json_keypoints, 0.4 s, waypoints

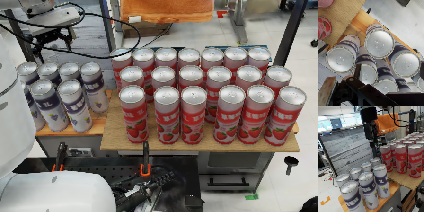R 566 175 350, -3 0 -100, -64 77 3, 88. Camera -131 -209 908, 66 6 -75, 5 -100 -4
{"arm": {"points": [570.0, 174.1, 470.1, 600.5, 133.1, 348.8, 531.2, 216.1, 351.6]}}

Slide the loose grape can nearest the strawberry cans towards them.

{"arm": {"points": [564.4, 171.7, 314.8, 602.9, 133.7, 194.8, 525.7, 209.5, 194.8]}}
